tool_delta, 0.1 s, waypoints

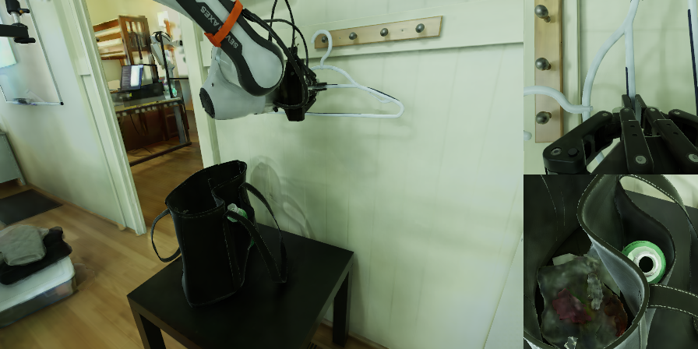R 160 80 814, 84 0 55, -1 100 0, 9. Camera 191, -3 38 93, 100 8 0

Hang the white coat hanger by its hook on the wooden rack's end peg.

R476493525500499499491
